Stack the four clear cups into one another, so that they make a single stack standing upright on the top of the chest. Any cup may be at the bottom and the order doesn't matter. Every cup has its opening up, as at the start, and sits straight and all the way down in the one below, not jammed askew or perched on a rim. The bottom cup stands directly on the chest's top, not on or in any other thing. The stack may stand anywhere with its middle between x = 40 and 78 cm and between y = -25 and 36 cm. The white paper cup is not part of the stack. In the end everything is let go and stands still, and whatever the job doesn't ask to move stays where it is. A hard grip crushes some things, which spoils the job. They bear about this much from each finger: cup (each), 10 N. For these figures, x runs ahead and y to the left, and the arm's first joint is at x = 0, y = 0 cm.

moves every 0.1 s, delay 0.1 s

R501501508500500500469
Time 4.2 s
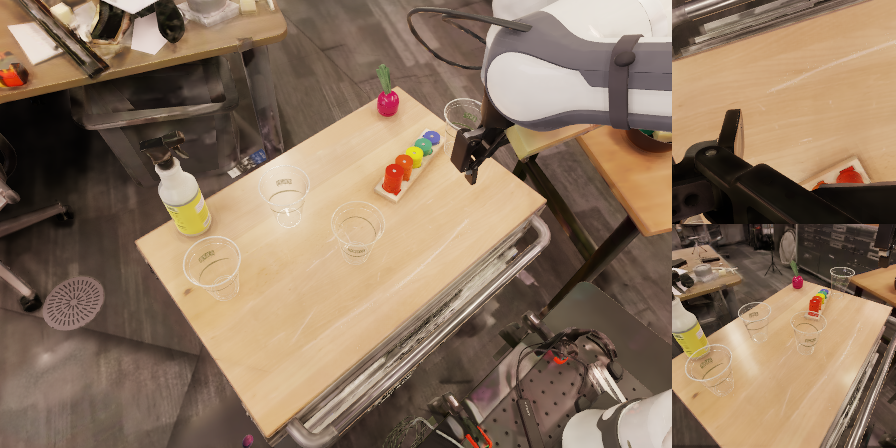C557 R557638360513599496409511460087e607536264

R502502516500500501469
R504504531500500502472
R506505543500500502483
R506506546500499502492
R506507549
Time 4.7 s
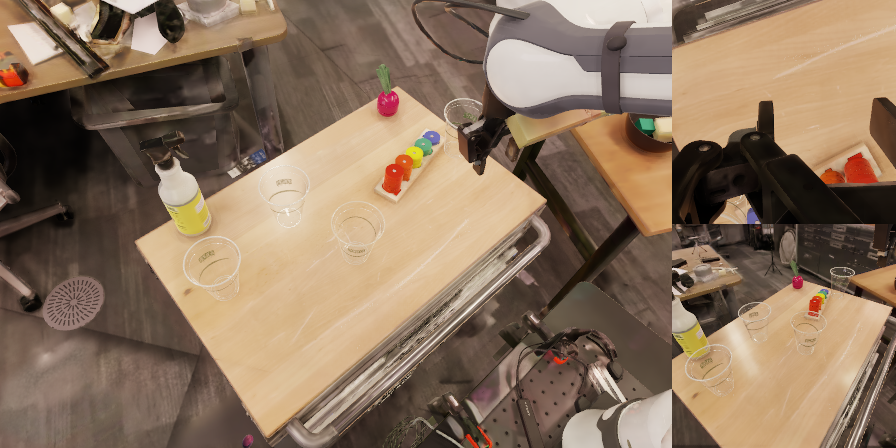C557 R559639368511599497408509462056e605536269

R505508551500499502500
R505508553
R503506540
R502506541500499502500
R502506543
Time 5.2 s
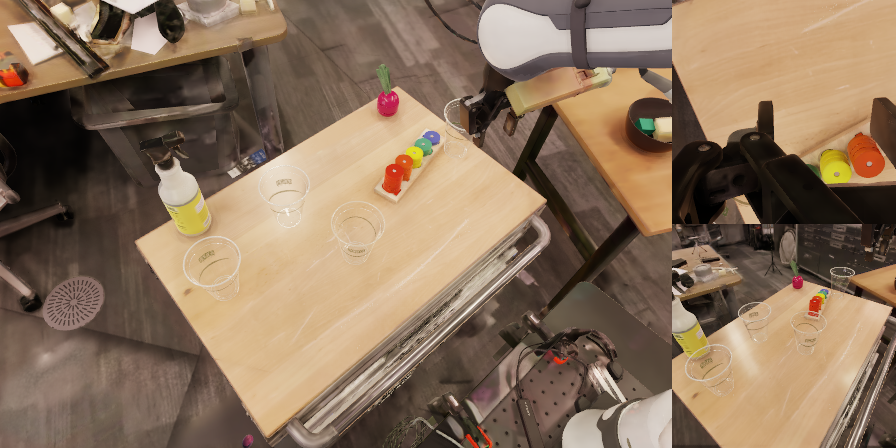C557 R562642383510599498408509462056e600537281

R502507548500499503500
R502506537500499503500
R502508540499499503500
R502509542499499503500
R502509549500499503500
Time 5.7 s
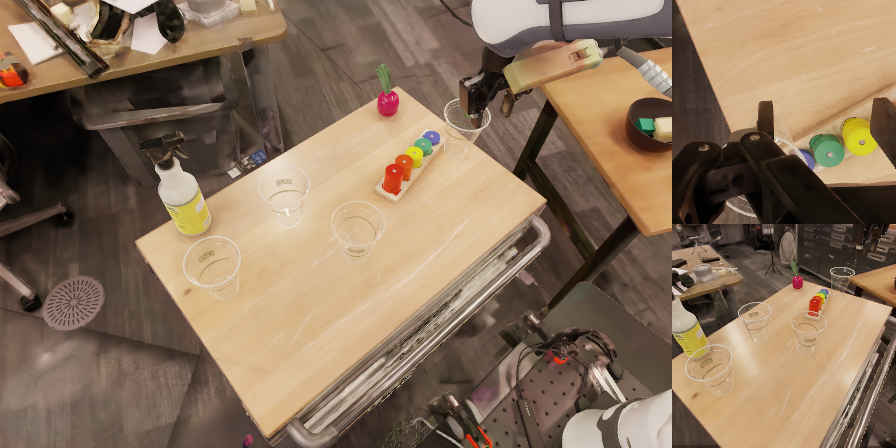C557 R564644397508600498408507462056e596539291

R501508539
R501510540500499503500
R501511542500499503500
R502512548500499504500
R504516552500499504500
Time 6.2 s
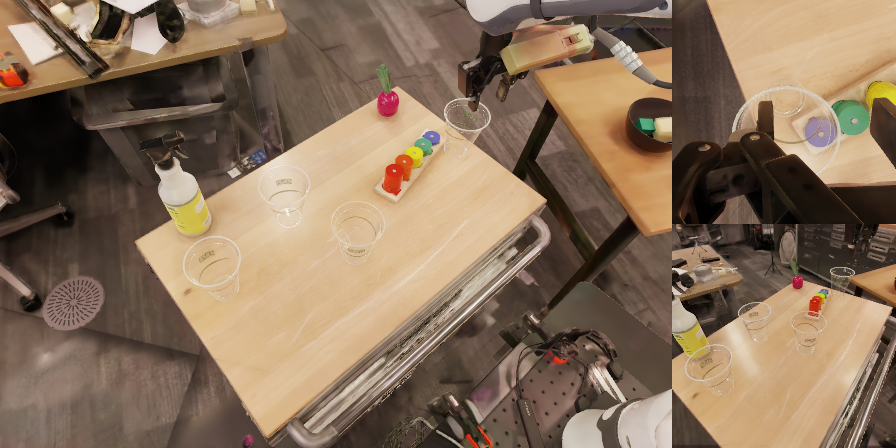C557 R565647410506600499408505462056e592544302

R504519552500499503500
R503519548500499503500
R500515538
R499514531500499503500
R499513525500499503500
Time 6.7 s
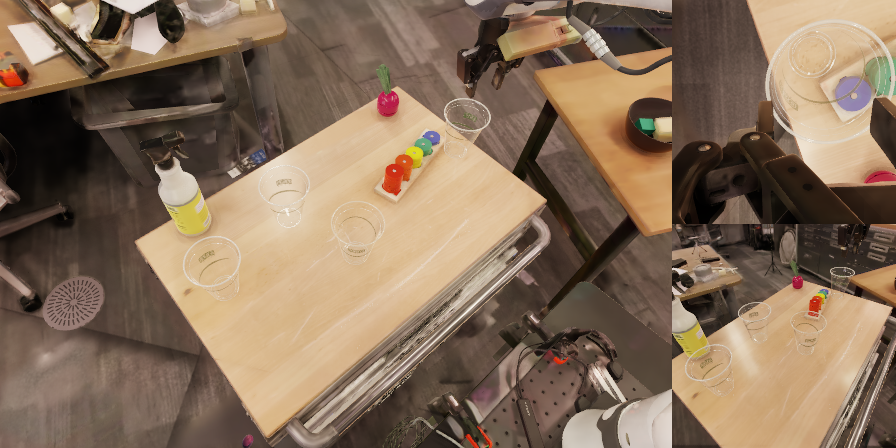C557 R568654425503600499407503462056e589550314

R499512522500499503500
R500511519
R499509517
R499507513
R498507511
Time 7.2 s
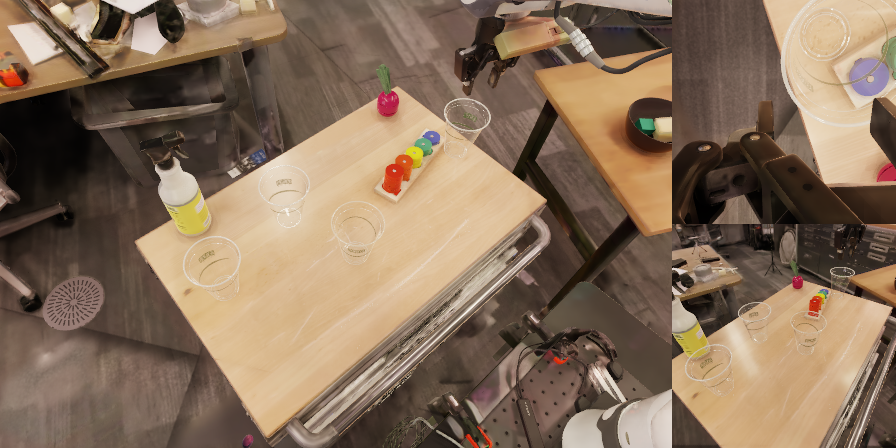C557 R568657430502600499407502462056e589554318

R498508509501499503500
R499509508501499503500
R499510507501499503500
R499507505
R499505504
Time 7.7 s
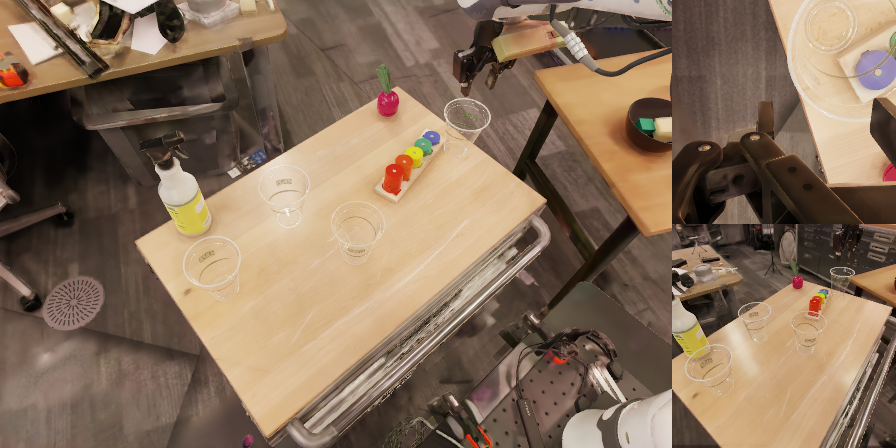C557 R568660432501600500407501462056e588555320

R498502503
R498501503
R498501503
R499501503
R499501502
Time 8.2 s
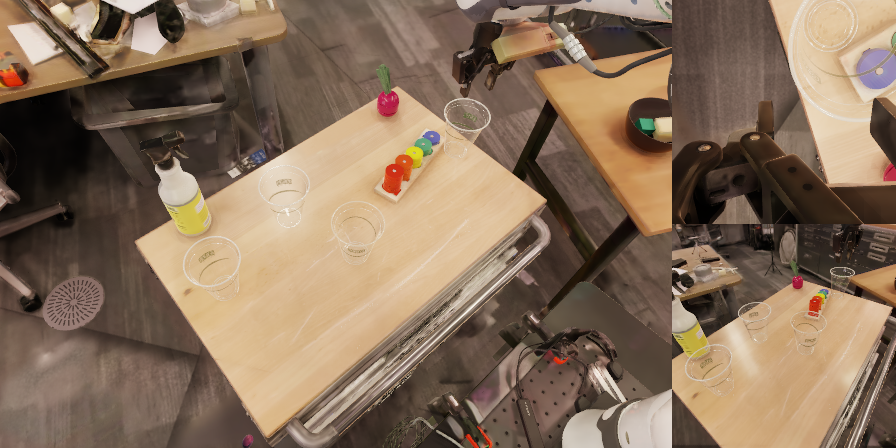C557 R568660432500600500408500462056e588556321

hold
hold
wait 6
R498495495
R496490489
R493490482
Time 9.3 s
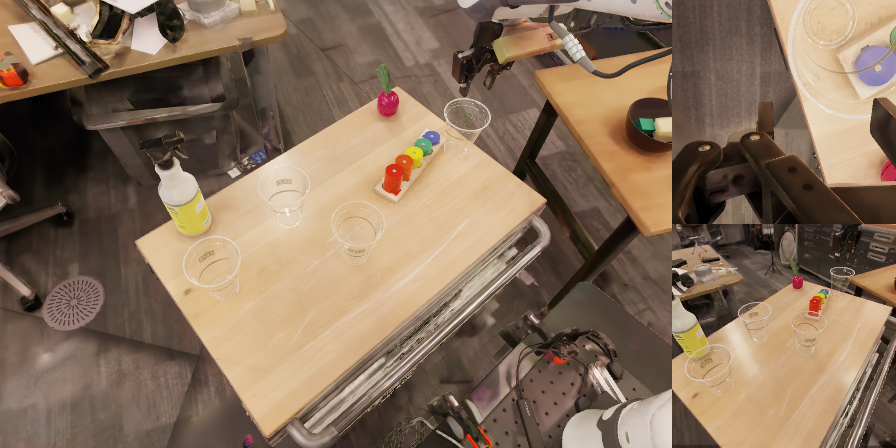C557 R567660432499600500408499461056e588555320

R492490476
R493492472
R495494471
R497495473
R499495476
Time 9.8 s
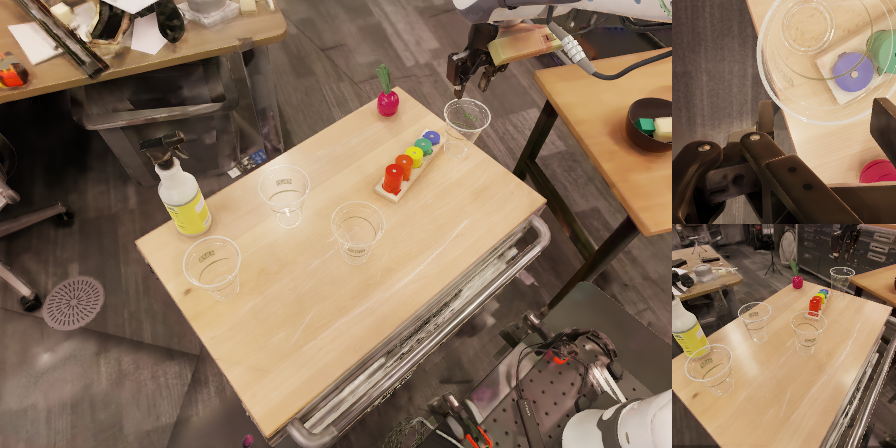C557 R564659428498600500409498460056e588554318

R500498479
R501500481
R501503482
R501503482
R502501484
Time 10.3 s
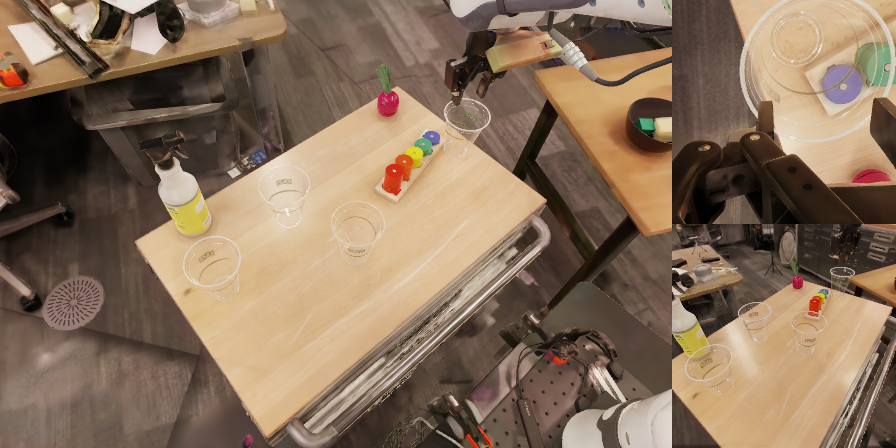C557 R563661425498600499409498460056e588553317

R502498486
R502496487
R502494488
R502494488
R503495488
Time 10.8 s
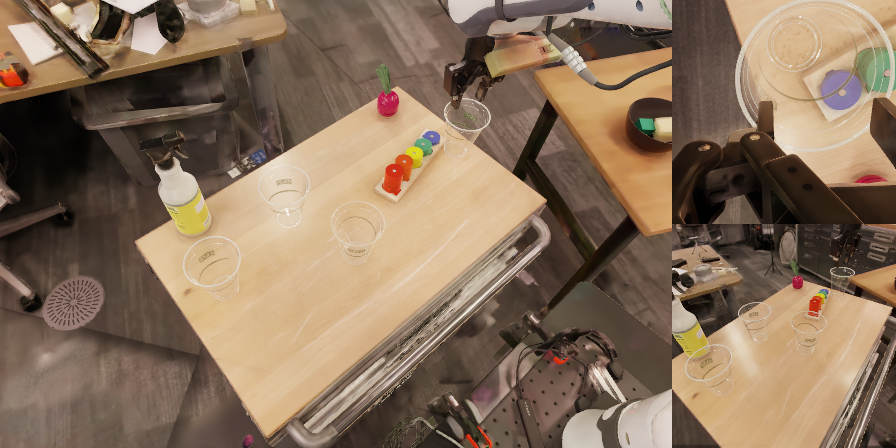C557 R562662425498600499408498460056e588552316

R503495489
R504497492
R504499496
R503500499
R503501501
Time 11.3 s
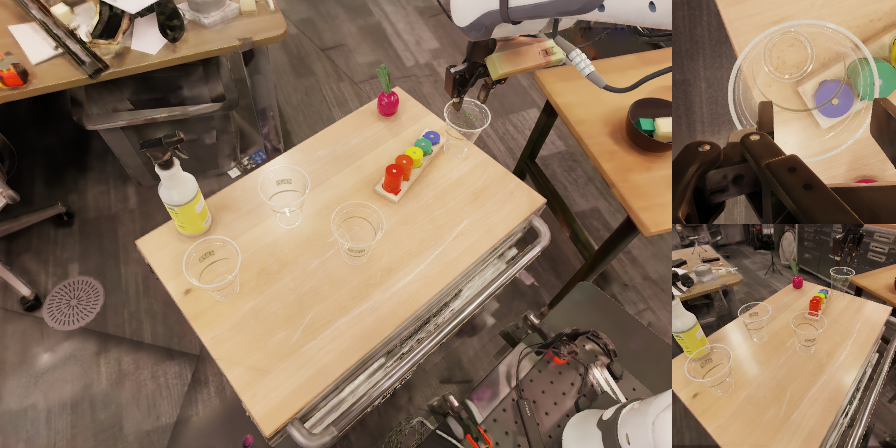C557 R563660421499600500408499461056e589550313

R502502503
R500501503
R499501503
R499501502
R499501503
R499501503
R500501503
R500501503
R500505503
R501510503
R501516503
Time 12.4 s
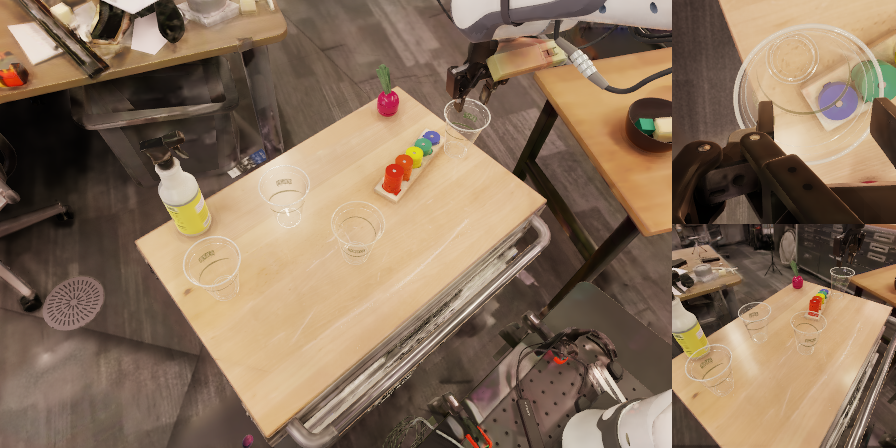C557 R563661421500600500408500462056e589550314

R501521502
R501524501
R501525500
R500524499
R500523498
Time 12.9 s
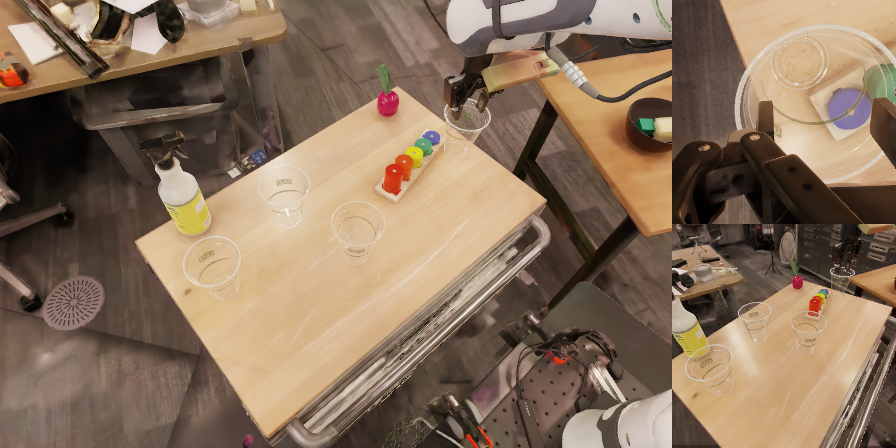C557 R564668422501600500408501462056e588552316

R499519498
R499516498
R499512498
R498510497
R498510496
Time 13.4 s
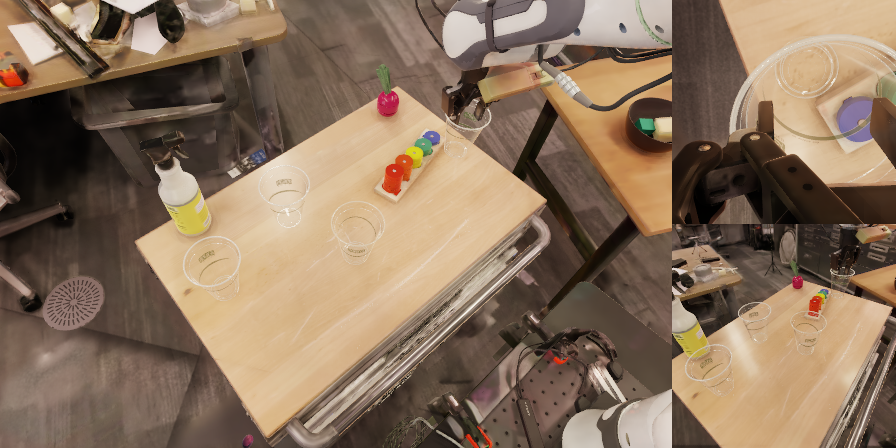C557 R564673423501600501408501462056e587554318

R498509496
R498509496
R498509496
R498509496
R498509496
R498509496
R499508496
R499500497
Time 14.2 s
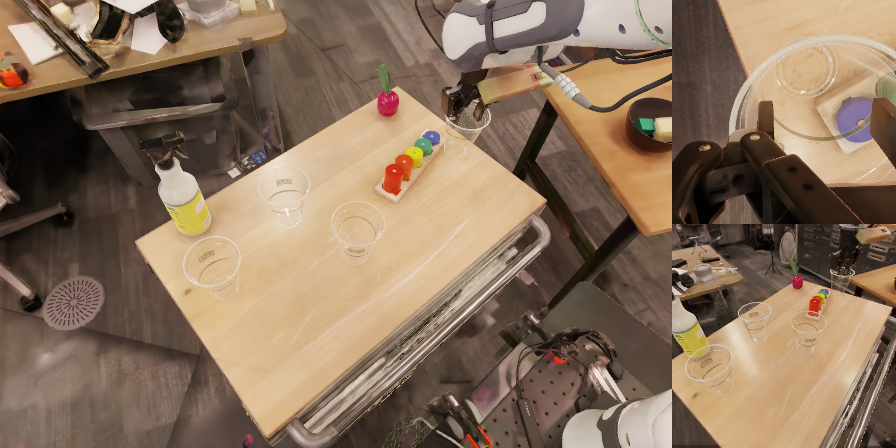C557 R564673423501600501408501462056e587554318

R499491497
R499472497
R499453497
R495432495
R492416493
R482413487
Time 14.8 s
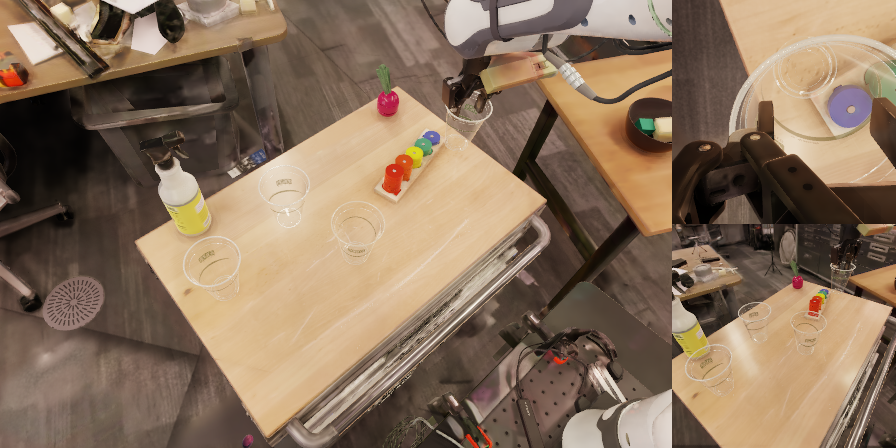C557 R563662423499600501408500461056e588551315

R473416482
R461428476
R454438473
R455453474499501497500
R459463476499501497500
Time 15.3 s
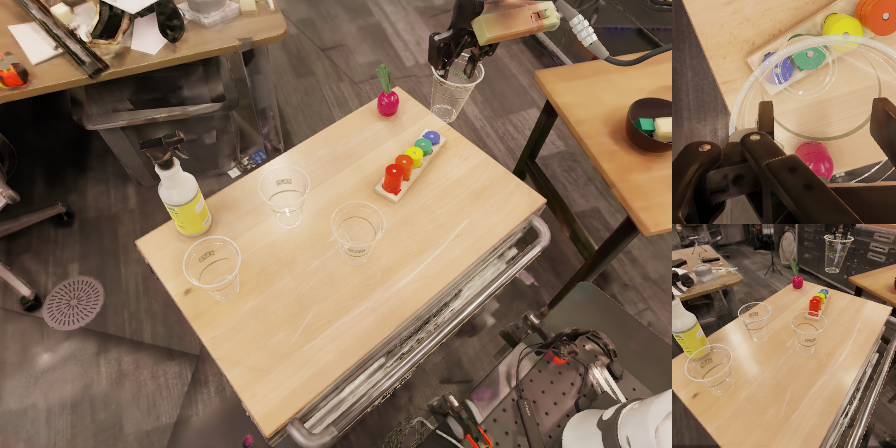C557 R544638416497600501409498460056e588546306

R464469478499502497500
R466473479499502497500
R466475480499502497500
R465475480500502497500
R464477480500502497500
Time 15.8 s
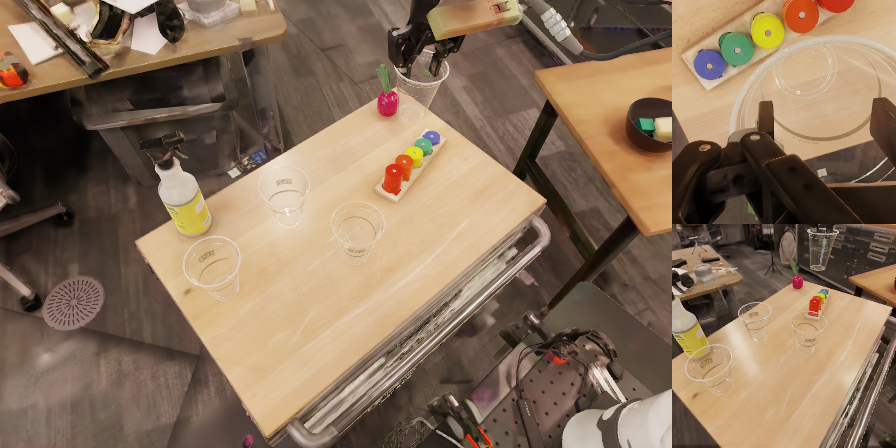C557 R528633409497600500409498460056e585546304

R464480480500502497500
R464482480500502497500
R463484482500502497500
R462486483500502497500
R461488484500502497500
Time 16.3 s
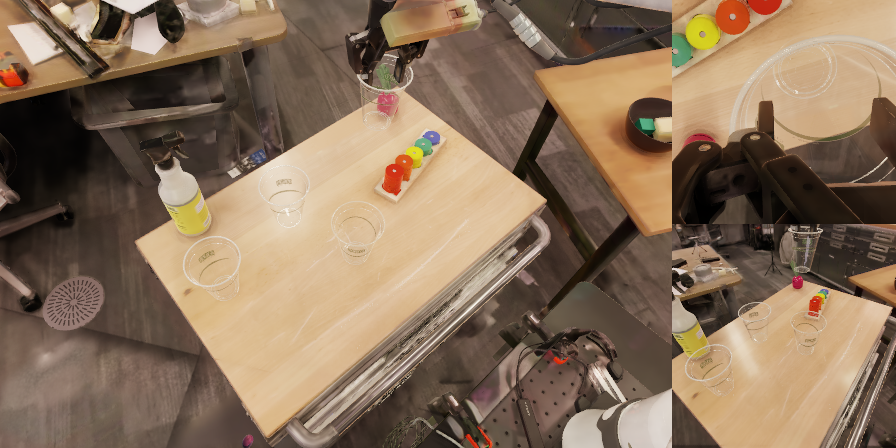C557 R513631401497600500409497459056e581546303

R461490485499502497500
R461491485499502496500
R461491486500502496500
R460493487500502497500
R460494487500502497500
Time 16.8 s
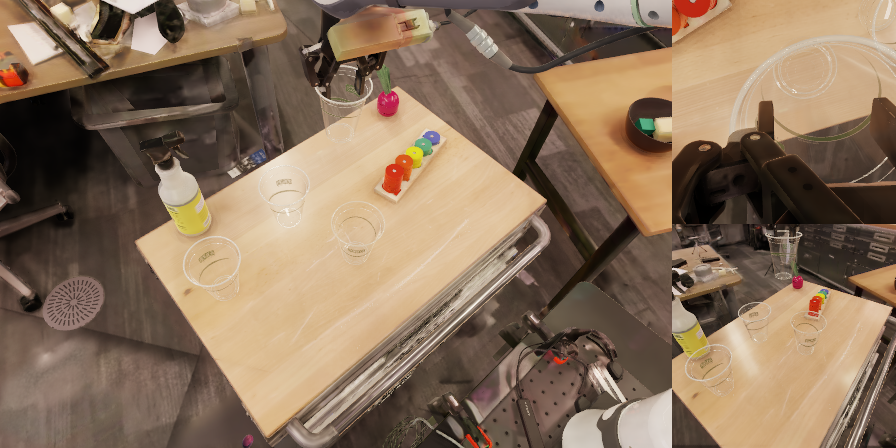C557 R496631394497600500409497459056e575549304

R461495487500502497500
R461499487500502497500
R463502488500502497500
R468504490501502497500
R478501495501503497500
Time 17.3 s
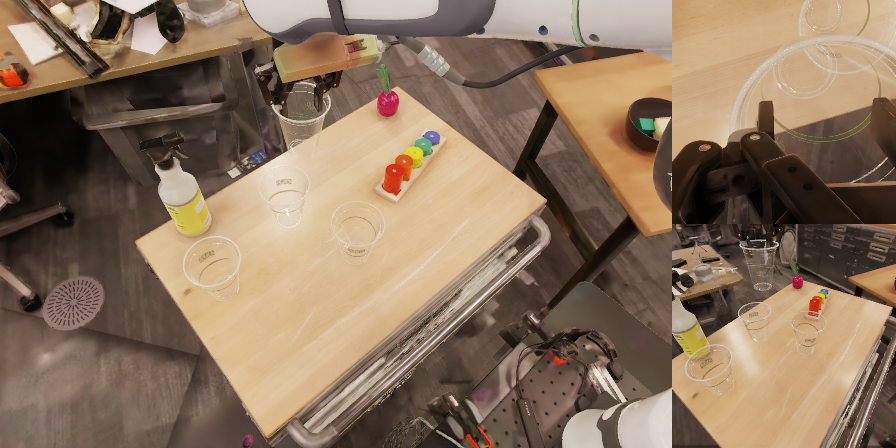C557 R480635387497600499409497459056e569553306

R484502498501503497500
R488501501501503498500
R491502502501502498500
R492501502501502498500
R492500503502502498500
